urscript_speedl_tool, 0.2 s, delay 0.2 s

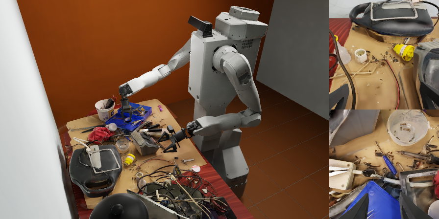R -257 1025 1355, 14 79 -60, -97 0 -23, 38. L -15 997 1073, -87 35 -33, -36 -1 93, 89. Camera 1134, 0 56 83, 100 0 0

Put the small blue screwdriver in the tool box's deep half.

speedl(in_tool([0.029, 0.052, 0.061, 0.36, -0.41, -0.61]), a=5) # right
rq_move(172) # right
speedl(in_tool([0.000, 0.000, 0.000, 0.00, 0.00, 0.00]), a=5) # left
rq_move(2) # left
